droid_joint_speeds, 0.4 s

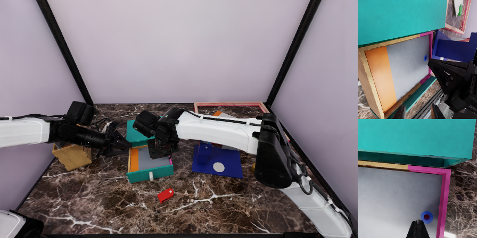R joints 67 142 130 -59 16 43, 296 75 79, 38 16 -91, 30 -95 -4, 0. L joints -16 82 46 -22 44 -40, 277 199 129, 17 -78 -61, 12 -60 79, 28. Camera -89 1 581, 76 1 -65, 0 -100 -1

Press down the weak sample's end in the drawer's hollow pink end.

[0.00, -0.01, -0.02, 0.01, 0.01, 0.00, 1.00, 0.00, 0.00, 0.00, 0.02, 0.01, -0.01, 0.69]
